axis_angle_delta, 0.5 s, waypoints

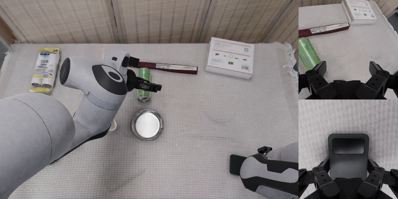R 304 -399 13, -1 1 -100, -98 21 1, 73. L 584 6 182, 27 -64 -72, -54 -72 44, 85. Camera 226 -1 861, 40 1 -92, 0 -100 -1

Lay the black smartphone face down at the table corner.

right position: -0.2 -0.2 -0.3; rotation: -0.80 -0.38 -0.47 0.4; gripper: 3.3
left rotation: 0.84 0.21 0.50 0.1
